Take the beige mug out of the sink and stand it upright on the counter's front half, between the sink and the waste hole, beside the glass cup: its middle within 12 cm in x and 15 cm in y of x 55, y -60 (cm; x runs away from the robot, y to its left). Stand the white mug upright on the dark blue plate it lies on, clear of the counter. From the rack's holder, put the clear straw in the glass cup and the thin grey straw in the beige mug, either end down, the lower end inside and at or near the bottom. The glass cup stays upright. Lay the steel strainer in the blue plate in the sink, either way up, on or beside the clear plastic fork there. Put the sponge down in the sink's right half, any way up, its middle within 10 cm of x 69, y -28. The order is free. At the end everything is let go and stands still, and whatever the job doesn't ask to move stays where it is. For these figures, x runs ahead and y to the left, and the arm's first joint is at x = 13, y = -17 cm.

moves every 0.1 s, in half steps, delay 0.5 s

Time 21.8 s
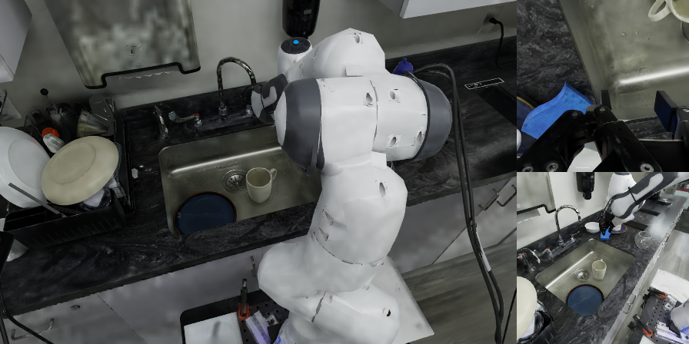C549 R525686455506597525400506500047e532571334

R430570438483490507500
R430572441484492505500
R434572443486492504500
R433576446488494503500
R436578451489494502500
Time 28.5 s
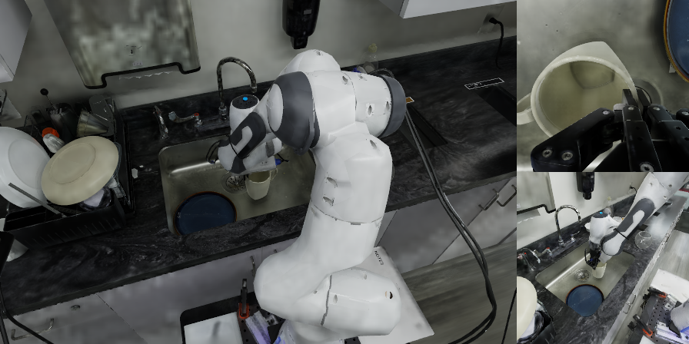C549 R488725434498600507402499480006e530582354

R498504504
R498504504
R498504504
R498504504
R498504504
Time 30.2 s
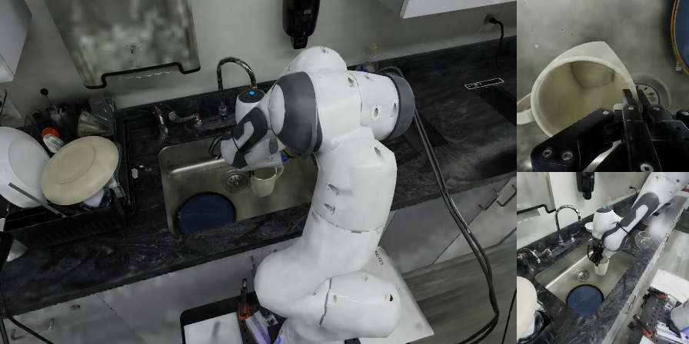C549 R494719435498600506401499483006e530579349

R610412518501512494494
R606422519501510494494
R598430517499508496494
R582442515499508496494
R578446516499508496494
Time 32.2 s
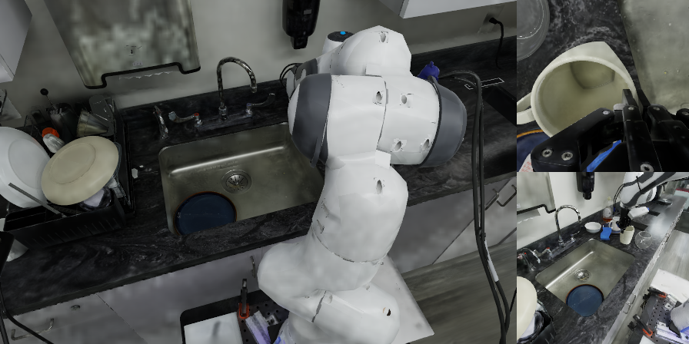C549 R554688446505600505400505506006e537572335

R515518512504500492494
R513518513504500492494
R513516513504500492494
R512512511504502492494
R512508511504502492494
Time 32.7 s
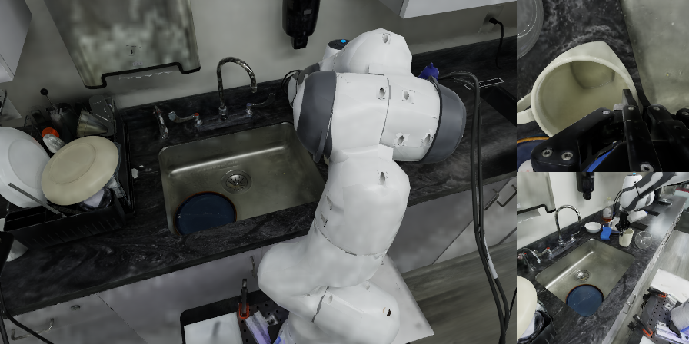C549 R554693447504600505400504505006e539574338

R511508509506502494494
R511508509506502494494
R511508509504502492494
R509506506503500493494
R504506502
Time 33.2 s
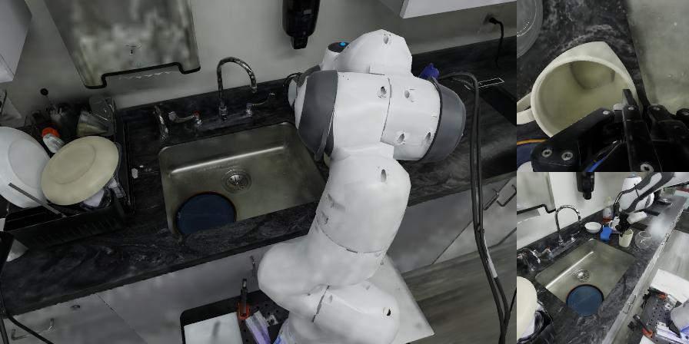C549 R554695447504600505400504505006e539574339

R502506499
R502506499
R501506497
R501506497
R501504497
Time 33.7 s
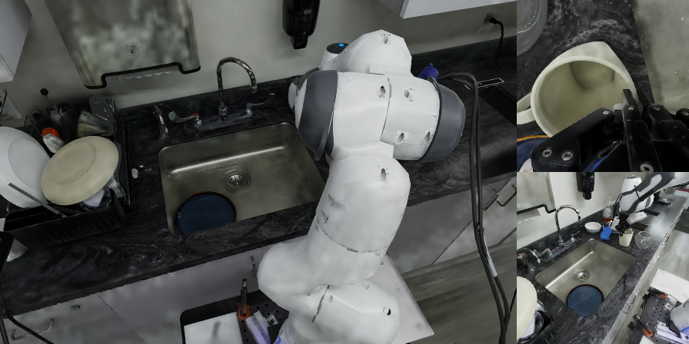C549 R556695449507600507400507505006e539574340

R501504497
R501504497
R501504497
R501504497
R501504497
R501502497498500501531
R499498496498500501531
R499494496498500501529
R497484502501500502520
R495456503503500501512
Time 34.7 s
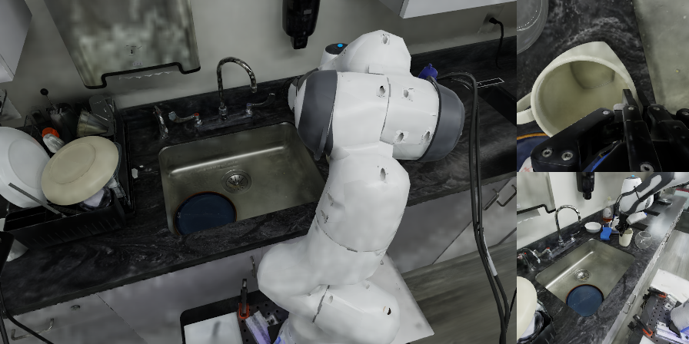C549 R556695449508599507400508505006e539574340

R492432503
R489396505503506501500
R486366504504512502500
R481372510507526503511
R477390515509538503511
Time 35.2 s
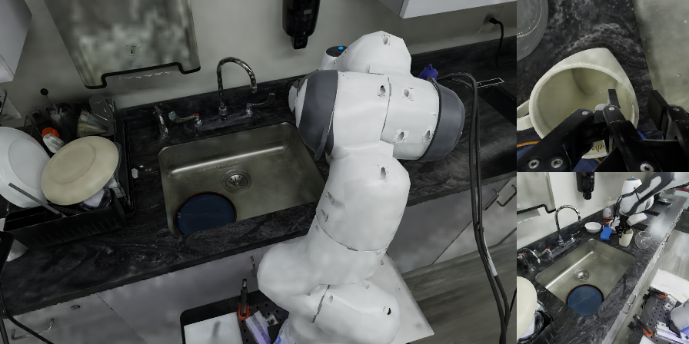C549 R556697448508600506400507505036e539574340

R474418522511546502517
R474438526511550505509
R478450536511552505516
R481454544511552502508
R484466559513552501516
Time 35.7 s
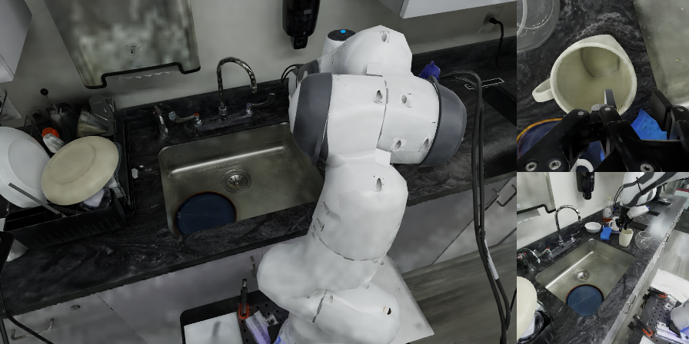C549 R557684450510599510401509513044e537572335

R482480574512550500509
R482500589513550501515
R484516599513550501507
R486532603513550501509
R490542605516550502500
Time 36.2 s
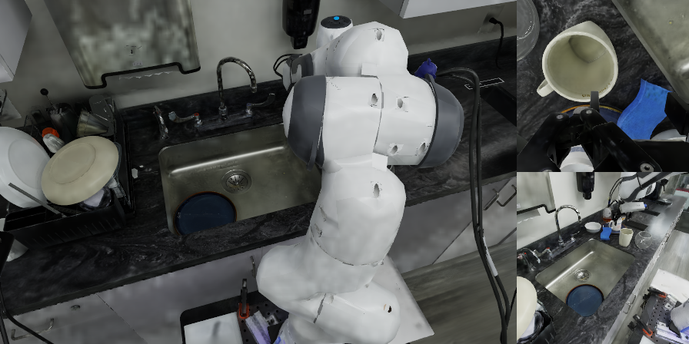C549 R554676455512598515410505543066e535572334

R493530584513538501500
R496536577513534501500
R500534572510532501500
R500532569510530501500
R499518556507522500500
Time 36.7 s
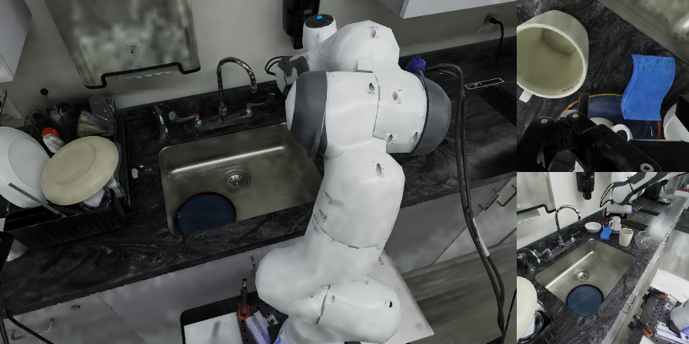C549 R551680467518597517428501569084e537576343

R500514548507514500500
R503510541507510500500
R505508537507508500500
R505506533504508499500
R504504531504506499500
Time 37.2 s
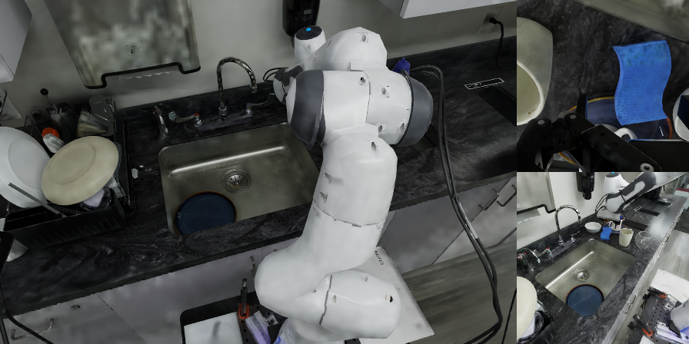C549 R550691477522596518444497583085e538583354

R503500529504506499500
R503498529504504499500
R502496528
R502496528503504501500
R500492526
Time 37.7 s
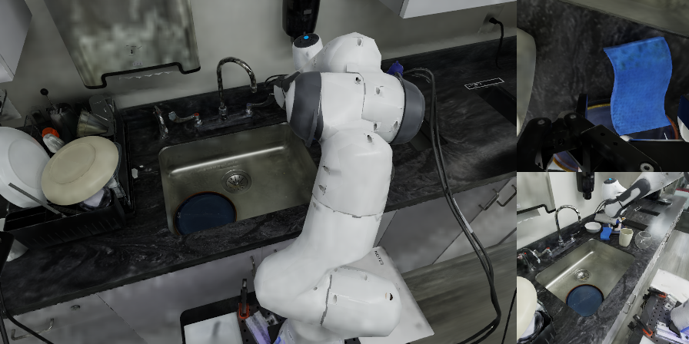C549 R551697480523595519448496586085e538587359

R500486526
R499482524
R498478523
R499478520
R498478518
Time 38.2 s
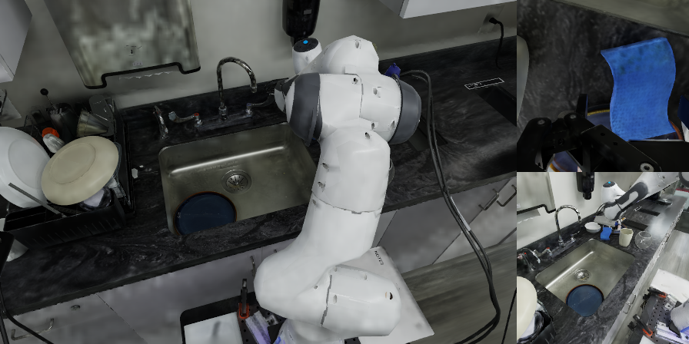C549 R552701481524595518450496586085e538589361

R498482516
R500488507
R501496502
hold
R501502494
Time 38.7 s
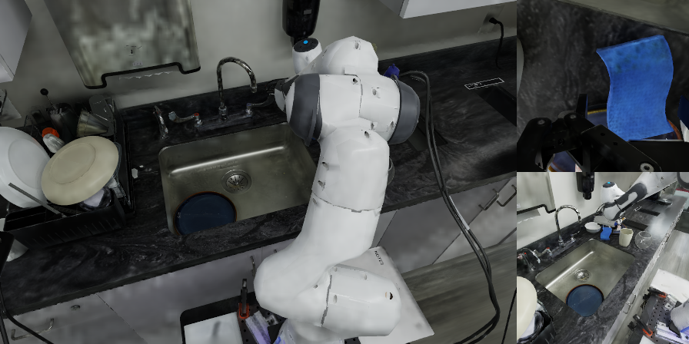C549 R552701483524595519450495586085e538590362

R498500494
R498500497
R498498497
hold
hold
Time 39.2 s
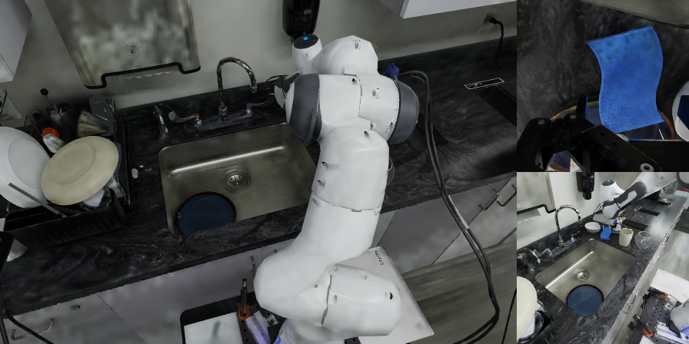C549 R552699485524595520451494587085e538590363

R500508500503502501500
R502518503
R506534508506502501500
R507548514507502500500
R509556521512502500500
R509558525513500498500
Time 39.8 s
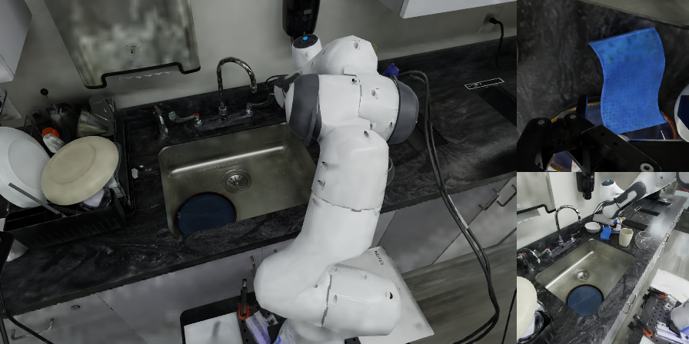C549 R552699485524595519451495587085e538591363

R509548525512500497500
R509538521511498498500
R505522518509498496500
R504508517508496497500
R503502515508496497500
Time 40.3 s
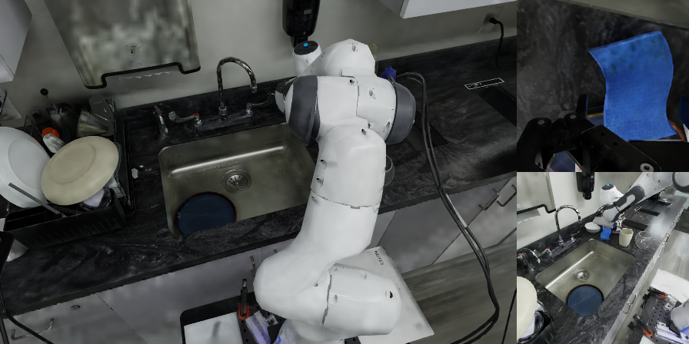C549 R553705485524595520454494588085e538593365

R503498515508496497500
R503500512508496497500
R503500512506496498500
R503504508504498499460
R501504504503498501460
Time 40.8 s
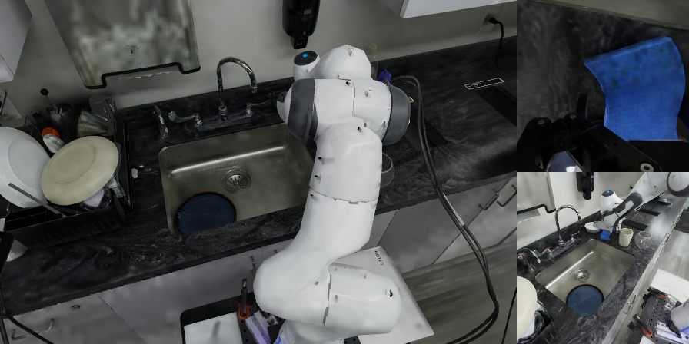C549 R554712486525595521455492589085e538596368

R501504502502500499460
R502502499502500499460
R499482496500500500460
R496464493500500500460
R492434488500500500460
